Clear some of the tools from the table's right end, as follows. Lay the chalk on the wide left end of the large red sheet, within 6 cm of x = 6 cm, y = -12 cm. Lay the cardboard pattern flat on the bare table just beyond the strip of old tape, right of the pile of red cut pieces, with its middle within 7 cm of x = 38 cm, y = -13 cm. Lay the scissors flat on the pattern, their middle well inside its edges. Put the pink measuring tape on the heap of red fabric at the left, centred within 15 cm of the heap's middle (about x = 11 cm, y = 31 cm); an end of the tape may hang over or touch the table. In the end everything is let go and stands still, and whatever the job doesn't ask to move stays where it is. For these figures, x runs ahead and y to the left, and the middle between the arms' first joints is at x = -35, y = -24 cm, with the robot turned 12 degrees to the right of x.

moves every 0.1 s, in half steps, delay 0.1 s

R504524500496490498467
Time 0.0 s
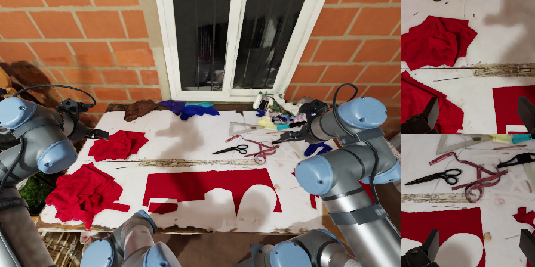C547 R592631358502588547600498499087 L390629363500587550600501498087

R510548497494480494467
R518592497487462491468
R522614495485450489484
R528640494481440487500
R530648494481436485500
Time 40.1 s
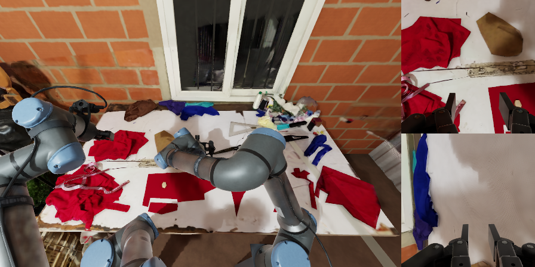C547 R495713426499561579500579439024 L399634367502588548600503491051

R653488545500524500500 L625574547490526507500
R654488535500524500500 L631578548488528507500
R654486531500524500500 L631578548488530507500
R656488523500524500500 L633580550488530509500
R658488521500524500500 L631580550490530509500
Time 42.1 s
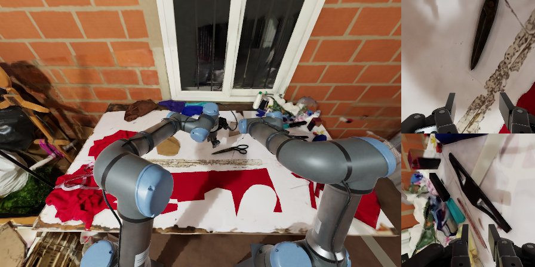C547 R633703418555562557458579455024 L517703412506599510551506414051

R620492427500524500500 L629580548488530507500
R589494441500518500500 L623574547488528507500
R571496450500514500500 L617570543490526507500
R535498474500506500500 L592556533494520506500
R517498489 L572544526494516504500
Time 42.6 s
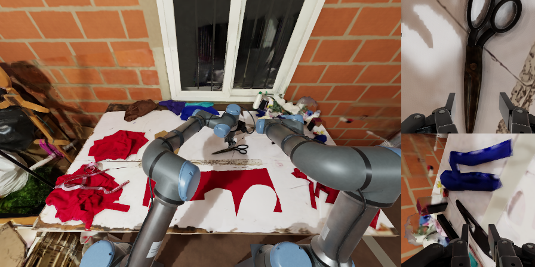C547 R655701404562561548452579462024 L545720422502600502532501405051

L535524514496508502500
L514512507
L500504498
hold
hold
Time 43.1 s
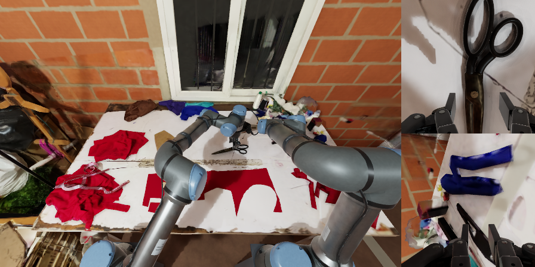C547 R656701403563562548451579462024 L552724425500600500527500404051

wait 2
L500518500
L500538502500502500500
L500550502
L498554500
L498542500
L498536500
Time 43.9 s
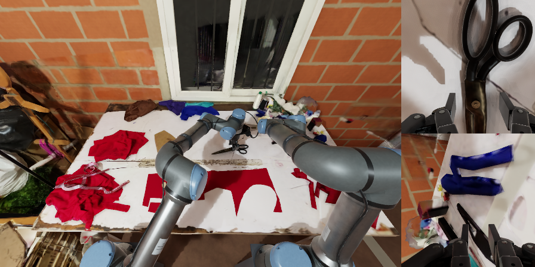C547 R656701403563561548451579462024 L552732425500600500526500403051

L500522500
L498514500
L498506500
L498504500
L498504500
L498504500
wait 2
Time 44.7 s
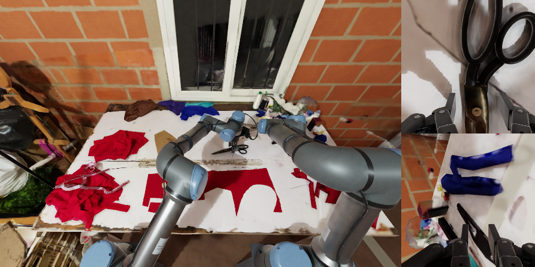C547 R656701403563561548451579462024 L552735425500600500526500403051

hold
hold
L500500500500502500460
L500500500500502500460
L502500500500500500460
L502500500500500500464
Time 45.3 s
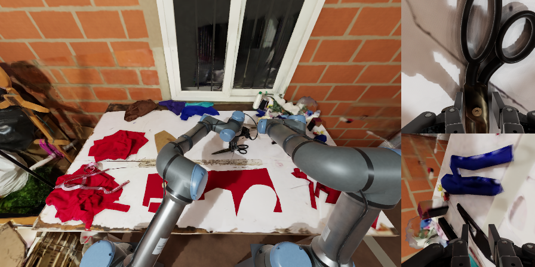C547 R656701403563561548451579462024 L552735425500600500525500403032

L500500500500500500471
L500500500500500500471
L500484500500500500471
L500468500
L500442500
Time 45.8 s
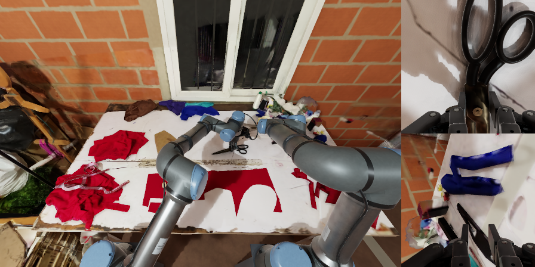C547 R656701403563561548451579462024 L551735425500600499526499403028

L502420504
L502420504
L502432502
L502458502
L502474502
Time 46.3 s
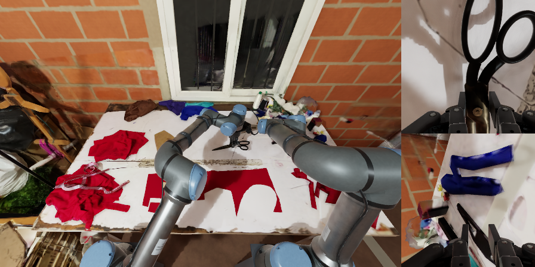C547 R656701403563561548451579462024 L551723424500600499525499403028

L502486502
L502488502
L502488502
L502490502
L502494502
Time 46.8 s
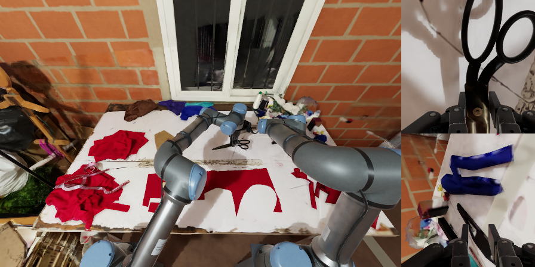C547 R656701403563561548451579462024 L551721425500600499525499403028

L502496500
hold
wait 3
L474500504500506500490
L448500509500514500490
L405498516500526500490
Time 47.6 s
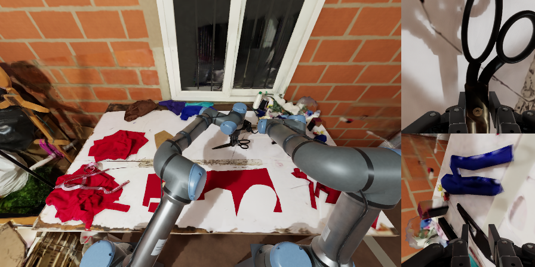C547 R656701403563561548451579462024 L550720425500600500523500403028

L381498519500534500490
L355496521500540500490
L345496523500542500490
L339496524500544500490
L339498524500546500490
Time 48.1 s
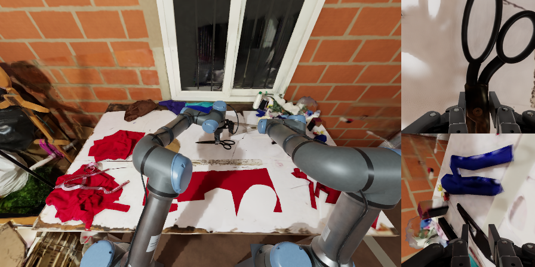C547 R656701403563561548451579462024 L520719429500600500495500400028

L341498524500546500490
L341498524500544500490
L339496524500544500490
L339496524500544500490
L339496524500546500490
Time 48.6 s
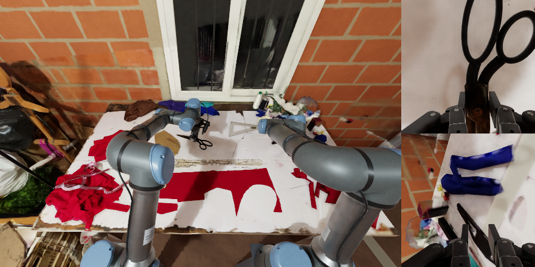C547 R656701403563561548451579462024 L484718435500600500460500408028

L341498524500544500490
L339498524500546500490
L339498524500544500490
L361524520500540500490
L383548515500532500490
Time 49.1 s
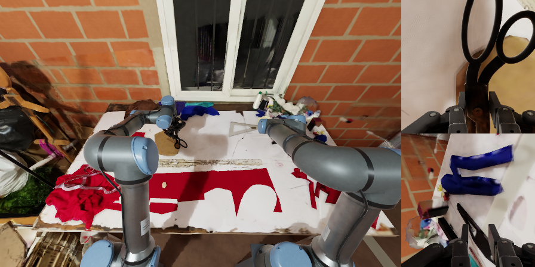C547 R656701403563561548451579462024 L448717441500600500431500428028

L434574508500518500490
L470582502498508500490
L500572498
L500554496
L500530496
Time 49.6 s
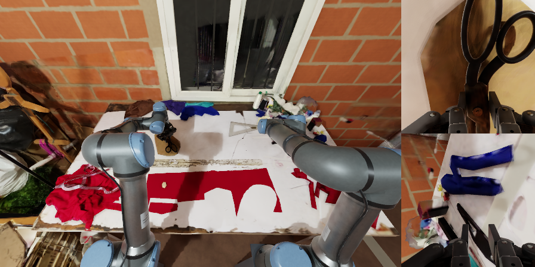C547 R656701403563561548451579462024 L437730442500600501423500436028

L500518496
L500508498
L500508498
L500506498
hold
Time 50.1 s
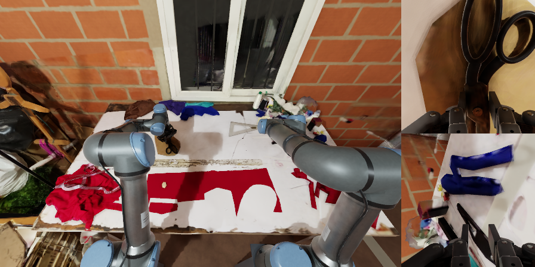C547 R656701403563561548451579462024 L437733442500600500423500436028

hold
hold
hold
L500500500500500500531
L500498500500500500531
L500498500500500500531
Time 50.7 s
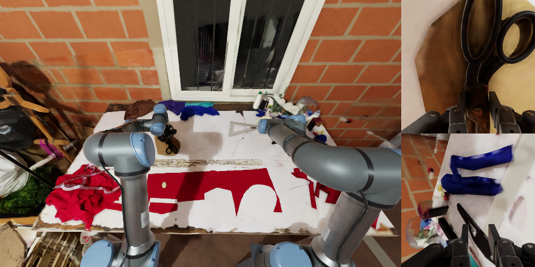C547 R656701403563561548451579462024 L437733442500600500423500436032

L500496500500500500524
L500472500500500500511
L500446500
L498402494
L497378486
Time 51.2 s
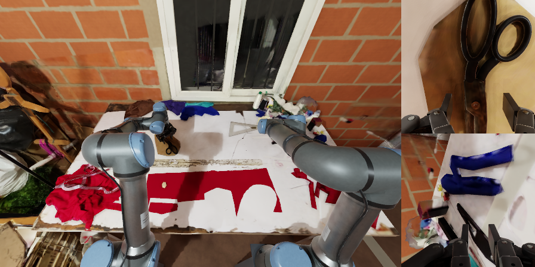C547 R656701403563561548451579462024 L437728441500600499423499436059

L494366468
L489370457
L489396453
L492420458
L495458476
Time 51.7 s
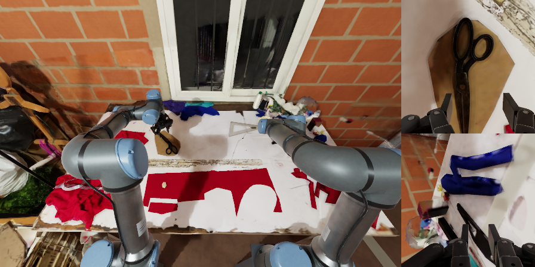C547 R656701403563561548451579462024 L435702433500600500423500436059

L497480490
hold
hold
hold
hold
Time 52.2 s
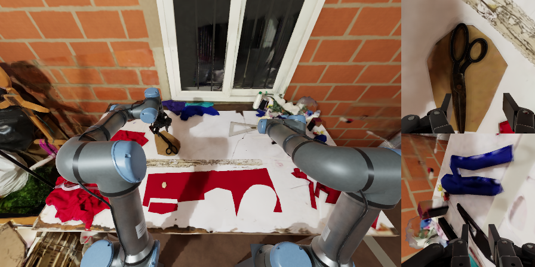C547 R656701403563561548451579462024 L435698431500600500423500436059

hold
hold
hold
hold
hold
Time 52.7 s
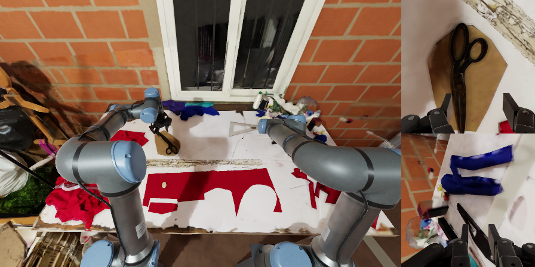C547 R656701403563561548451579462024 L435698431500600500423500436059

hold
hold
hold
hold
hold
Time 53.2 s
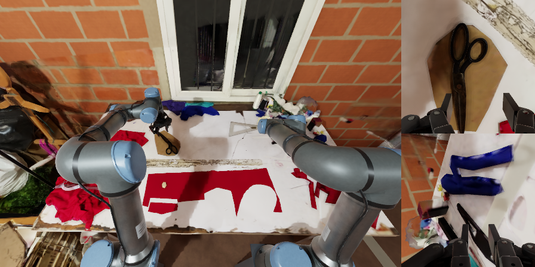C547 R656701403563561548451579462024 L435698431500600500423500436059

done
